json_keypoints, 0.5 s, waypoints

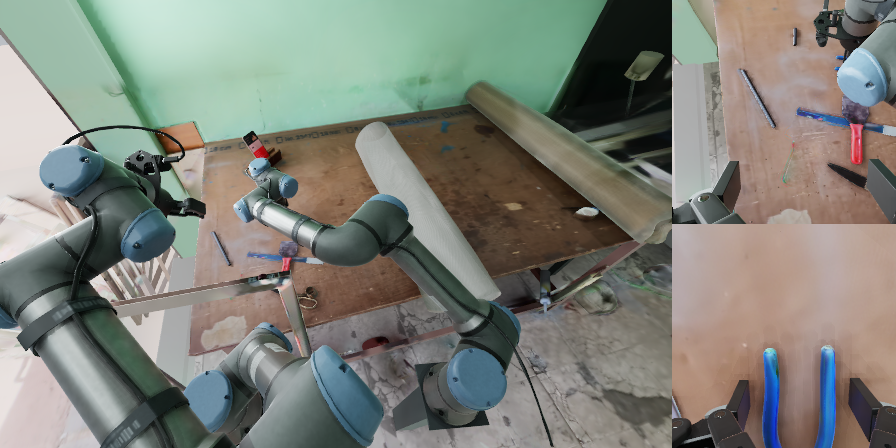R 681 195 13, -3 -14 -99, 99 -17 0, 71. L 377 369 411, 48 -1 -88, 2 -100 2, 88. Camera -110 4 923, 64 -2 -77, -7 -100 -3
{"right": {"points": [684.6, 211.5, 131.9, 636.4, 202.7, 13.3, 726.4, 187.5, 12.9]}, "left": {"points": [319.4, 370.0, 516.4, 378.4, 315.5, 412.3, 376.2, 423.0, 410.3]}}

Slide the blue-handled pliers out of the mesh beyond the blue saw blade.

{"right": {"points": [674.8, 191.0, 191.2, 619.8, 183.7, 72.0, 725.9, 165.7, 72.7]}}
